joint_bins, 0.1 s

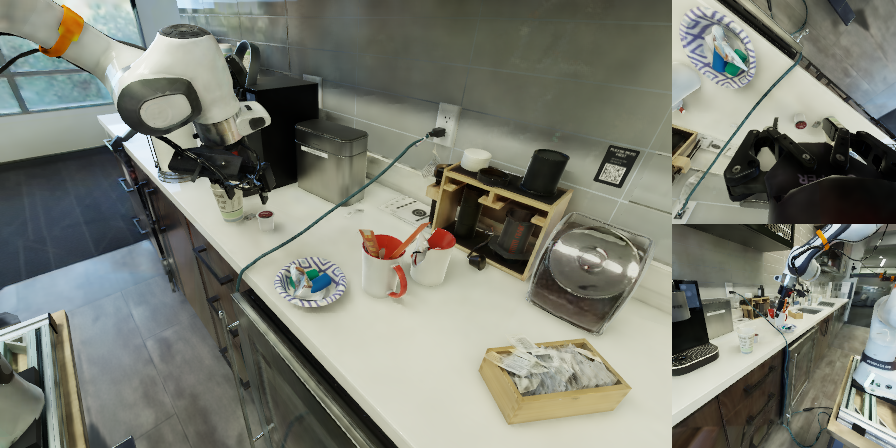R joints 11 -12 -8 -142 12 146 -42, 517 57 163, 25 17 -95, -58 81 -1, 78. Camera 256 -573 510, 54 66 -53, 78 -62 2

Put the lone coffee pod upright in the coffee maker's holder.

133 136 125 132 148 130 102 228
